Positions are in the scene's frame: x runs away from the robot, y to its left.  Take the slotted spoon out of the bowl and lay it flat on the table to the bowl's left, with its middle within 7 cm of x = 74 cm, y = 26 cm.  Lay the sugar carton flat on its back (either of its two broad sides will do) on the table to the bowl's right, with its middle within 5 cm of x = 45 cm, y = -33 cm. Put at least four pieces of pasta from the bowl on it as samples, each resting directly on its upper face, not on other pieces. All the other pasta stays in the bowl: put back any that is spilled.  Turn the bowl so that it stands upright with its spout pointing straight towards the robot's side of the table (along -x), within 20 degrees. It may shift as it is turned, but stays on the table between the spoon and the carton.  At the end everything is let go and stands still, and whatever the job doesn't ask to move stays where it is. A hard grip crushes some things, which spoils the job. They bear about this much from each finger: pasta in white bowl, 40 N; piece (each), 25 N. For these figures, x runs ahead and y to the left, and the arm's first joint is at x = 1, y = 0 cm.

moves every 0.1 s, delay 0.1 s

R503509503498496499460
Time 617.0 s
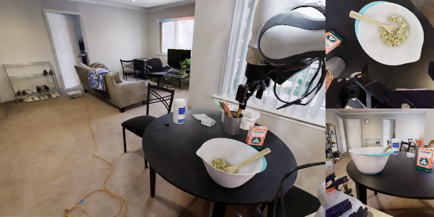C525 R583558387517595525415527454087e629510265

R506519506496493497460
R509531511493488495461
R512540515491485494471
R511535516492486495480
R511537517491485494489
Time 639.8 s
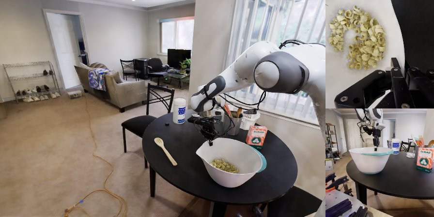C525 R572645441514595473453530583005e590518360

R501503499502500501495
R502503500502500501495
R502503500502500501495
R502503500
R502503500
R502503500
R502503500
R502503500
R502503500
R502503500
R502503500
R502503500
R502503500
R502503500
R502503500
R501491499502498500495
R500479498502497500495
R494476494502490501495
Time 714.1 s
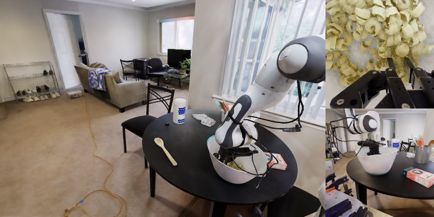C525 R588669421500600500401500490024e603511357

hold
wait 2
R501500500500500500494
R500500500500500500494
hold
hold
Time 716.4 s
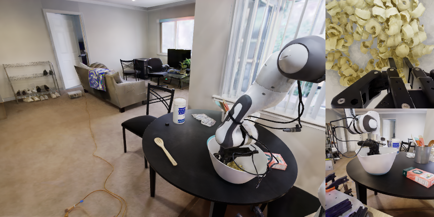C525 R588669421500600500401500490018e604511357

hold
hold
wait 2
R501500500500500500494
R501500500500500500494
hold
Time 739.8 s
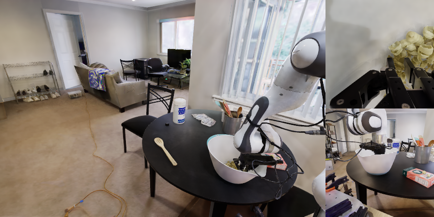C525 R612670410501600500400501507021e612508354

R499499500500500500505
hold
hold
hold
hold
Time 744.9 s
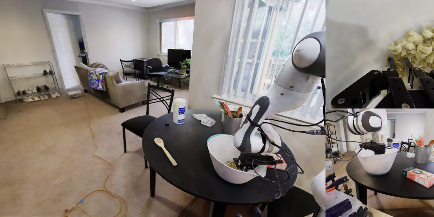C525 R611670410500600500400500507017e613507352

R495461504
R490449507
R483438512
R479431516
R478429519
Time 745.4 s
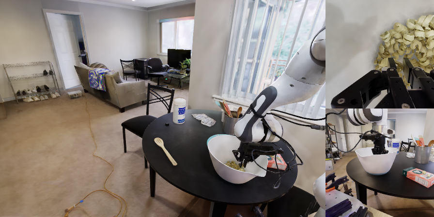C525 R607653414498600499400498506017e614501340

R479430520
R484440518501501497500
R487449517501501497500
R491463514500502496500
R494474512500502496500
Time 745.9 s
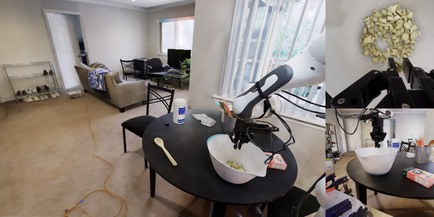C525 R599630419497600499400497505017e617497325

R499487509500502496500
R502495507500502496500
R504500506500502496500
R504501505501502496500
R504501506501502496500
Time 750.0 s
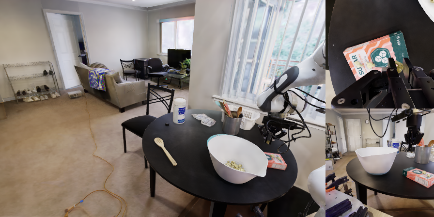C525 R653639434502600500417501555017e624503344

R518543511
R516541511
R513536511
R510530510
R506525510
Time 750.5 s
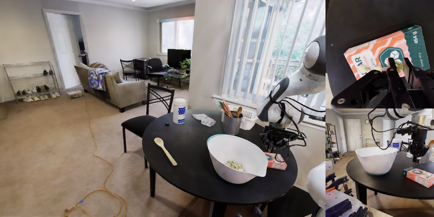C525 R660654436502600499417502556017e625509356

R503520509
R501517508
R501513507
R500509506
R500508505
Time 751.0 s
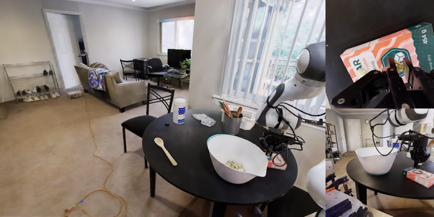C525 R661660437502600499417502556017e626513361

R499508505
R499509505
R499509504
R499507504
R499504504
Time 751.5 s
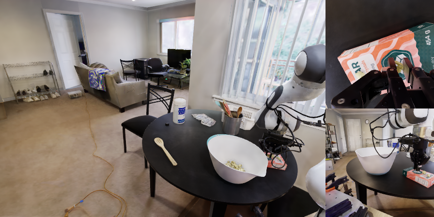C525 R661664437502600499417502556017e627515363

R499501505
R499500505
R499499505
R499500503
hold
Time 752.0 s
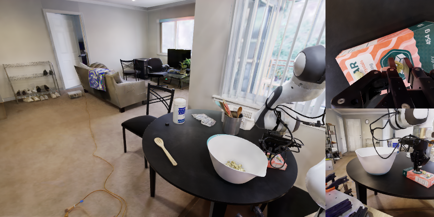C525 R661664438501600500417501556017e627515364

hold
hold
hold
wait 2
R500499500500500500509
R500499500500500500509
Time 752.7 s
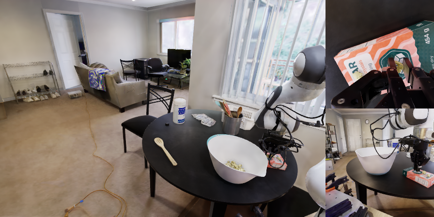C525 R661664438500600500417500556019e627516364

R500499500500500500507
hold
R499485499
R499471499
R491450495499504500508
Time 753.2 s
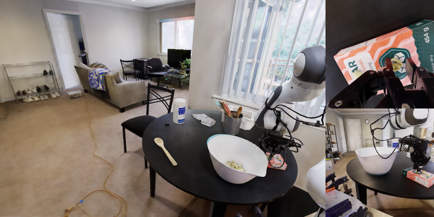C525 R661663439500600501417500556026e626514361

R484433489499508500508
R474422482499513500506
R466418475498517499500
R472441473498513499500
R463451466498515499500
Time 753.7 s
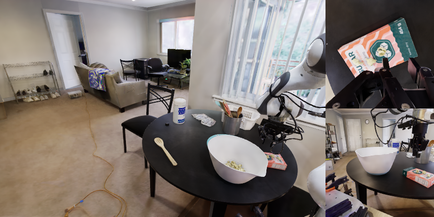C525 R654639440499600502425498566034e624505349

R456459461498518499500
R451472459498519499500
R449480460498517499500
R451488460498516499500
R465493466498512498500
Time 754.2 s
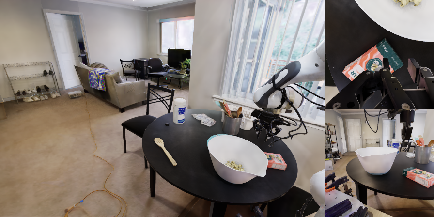C525 R637629432498600501439498579034e621499334

R467500468498511498500
R466505469499512498500
R462509469499512498500
R469508474500510498500
R473516477501508497500
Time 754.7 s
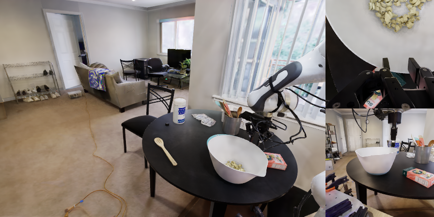C525 R623631424498600499450500586034e620497328

R477523479501507497500
R479529480501506497500
R484525483501505498500
R488526487500503498500
R492524491500503498500
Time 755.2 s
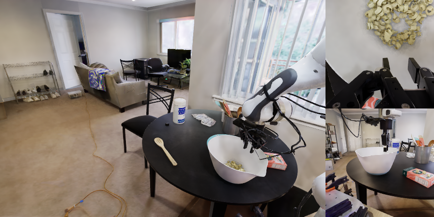C525 R616639419499600500454500589034e618498330

R493523493500502498500
R493522493
R493519493
R494514494
R494512494
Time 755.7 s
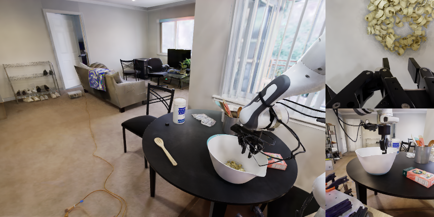C525 R615646418500600499454500589034e617499334

R494511494
R494511494
R493512493
R493511493
R494508493500503500500
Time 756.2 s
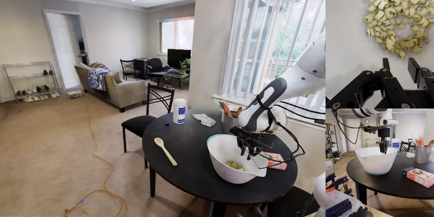C525 R614649418500600499454501589034e616500337

R494506494500503500500
R495504494501503500500
R495503495
R495502494
R495502494
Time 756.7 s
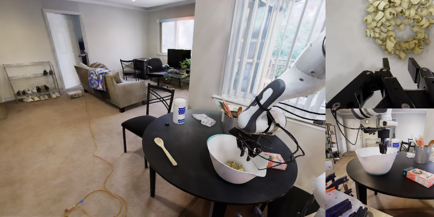C525 R614650418500600500455500589034e616500338

R496502494
R498501496
R500500498
R502498499
R502498500
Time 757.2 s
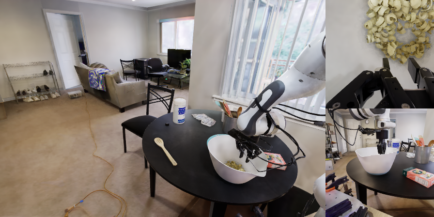C525 R612651416500600500456500590034e616500338

R502498500
R501498500
R500498500
R500498500
R500498500
hold
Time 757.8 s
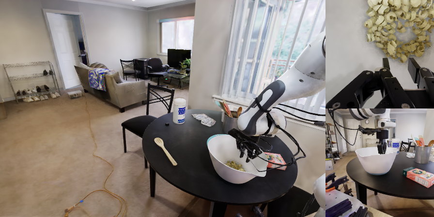C525 R613650417500600500457500590034e616500338

hold
hold
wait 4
R500511499499502500487
R500523499499504500487
R499534500499507500490
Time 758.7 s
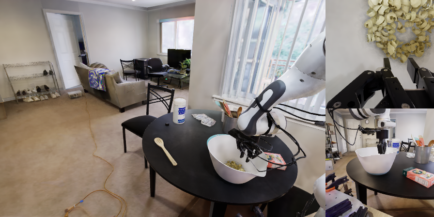C525 R613651416500600500457500590022e615501339

R498541502500509500500
R498538504500508500500
R496535505500507500500
R495531506500505500500
R495524507500504500500
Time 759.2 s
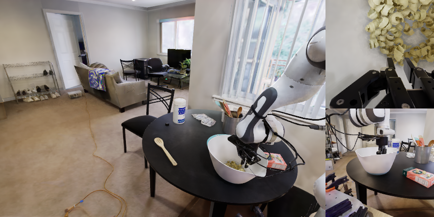C525 R613661414500600500463500593021e614504346

R495522508500504500500
R496520509500504500500
R496519509500503501500
R496518509
R496518509
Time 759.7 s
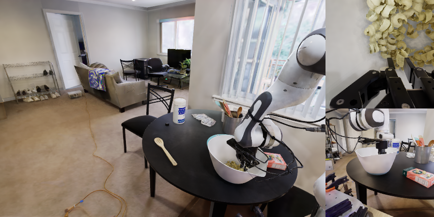C525 R613665414501600500464501593021e612506351

R498518509
R499519509
R499517508
R499515508
R499513507
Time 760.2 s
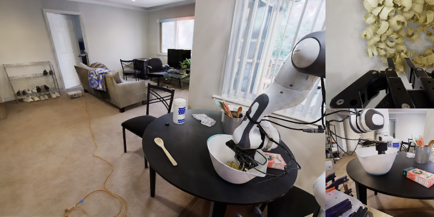C525 R612668415501600500465500594021e612508354

R499513507
R499513507
R499513507
R500512505
R500510502
R501506500
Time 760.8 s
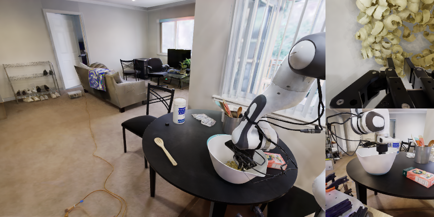C525 R612671416500600500466500594021e612509356

hold
hold
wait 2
R500498500500500500506
R500497500500500500505
R500497500
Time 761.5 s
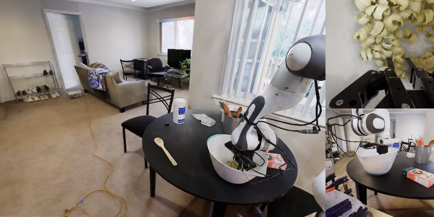C525 R612671417500600500465500594027e612510357

R500498499
R500498499
R500498499
R500498499500501500494
R500498499500500500494
R500498499500500500495
R500497501
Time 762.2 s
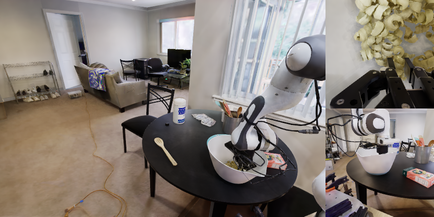C525 R612671416500600499466501594020e612510357

R500497501
R500497501
R500497501
R500497501
R500497500
R500498500
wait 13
R501500499500500500506
R500500499500500500506
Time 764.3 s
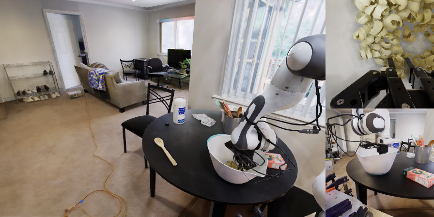C525 R612671417500600500465500594021e612510357

hold
hold
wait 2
R500500500500500500493
R500500500500500500493
R500500500500500500495
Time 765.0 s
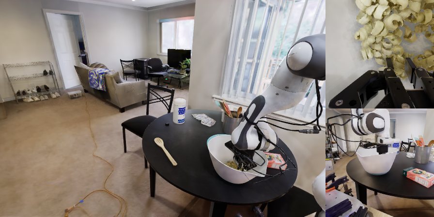C525 R612671416500600500466500594019e612510357

hold
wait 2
R500500500500500500505
R500500500500500500505
hold
hold
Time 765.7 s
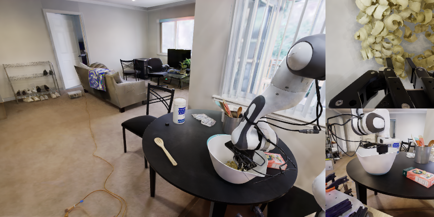C525 R612671416500600500466500594024e612510357

hold
hold
R500500500500500500494
R500500500500500500494
hold
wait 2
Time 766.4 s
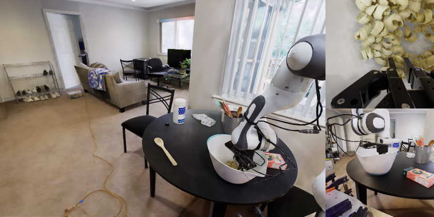C525 R612671416500600500466500594018e612510357

hold
R500500500500500500506
R500500500500500500506
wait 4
R500500500500500500493
R500500500500500500493
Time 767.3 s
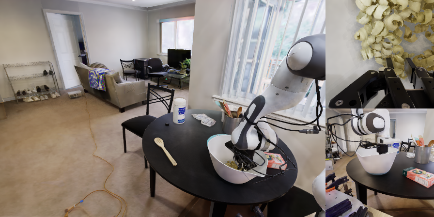C525 R612671416500600500466500594022e612510357

R500500500500500500495
hold
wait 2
R500488500
R500476500
R496461501
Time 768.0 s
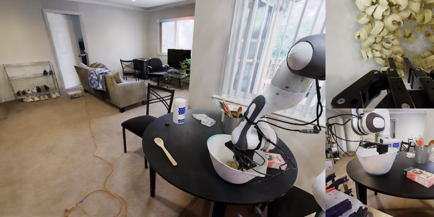C525 R612669416500600499465501594018e612508354

R493450501
R487438502
R483430501
R481428501
R481428501
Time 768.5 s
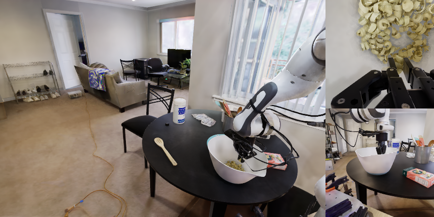C525 R607648418499600499464501593018e615501338

R485438501
R487446503
R491460504
R493471506
R495484506500502498500
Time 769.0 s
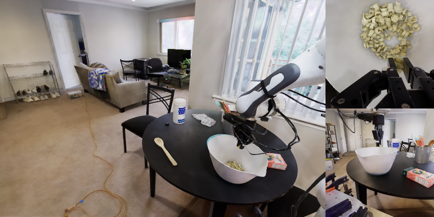C525 R603628417498600500464500593018e618496321

R497493506500502498500
R498498506500502498500
R498500507500502498500
R498500507500502498500
R498500507500502498500
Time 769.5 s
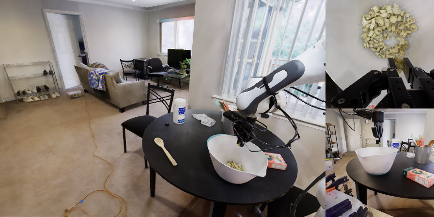C525 R602627417499600500464500593018e619496319

R498500506
R499501506
R500502504
R501503503
R501503502
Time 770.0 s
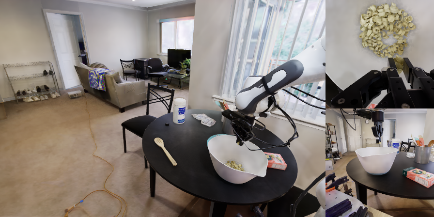C525 R602626419500600500466500594018e619496320

hold
hold
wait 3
R513499505
R525499512
R538499518
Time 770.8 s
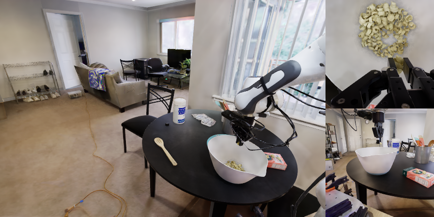C525 R603626420500600500467500594018e619496322

R545501521
R548502523
R535503517
R534503517
R534503518
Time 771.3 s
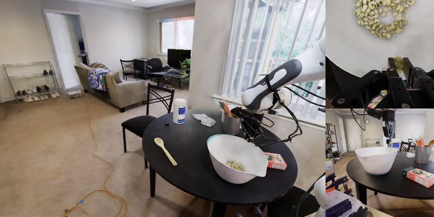C525 R619626427501600501468500595018e620497326

R539502521
R532502517
R533506518
R533510518
R537513521
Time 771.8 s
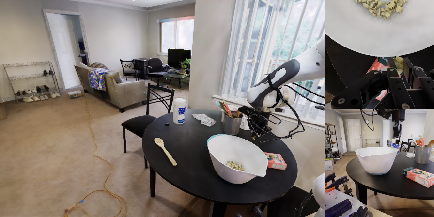C525 R632627433502600500467501594018e620498332

R529511517
R527519517
R525526517
R527533519
R522528517
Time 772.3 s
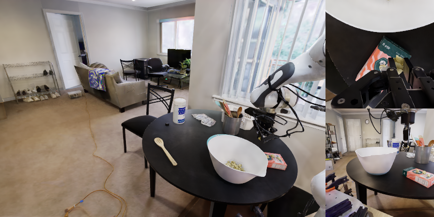C525 R643633437502600498467502594018e621502342

R520533517
R517538516
R517543516502499502500
R513534513502499502500
R512534513502499502500
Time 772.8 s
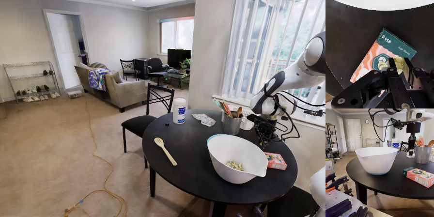C525 R650646440502600497467503594018e621507353

R510532513503499502500
R510531512503499502500
R508523510503499502500
R507520509503499502500
R505517509503499502500
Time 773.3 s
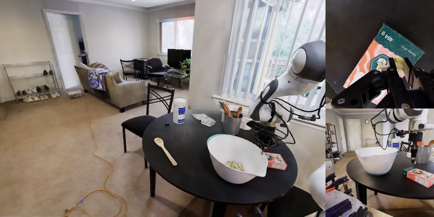C525 R653656442502600496467504594018e622513361

R504516508504499502500
R504515507504499502500
R503512506503499502500
R503511506503499502500
R502510506503499501500
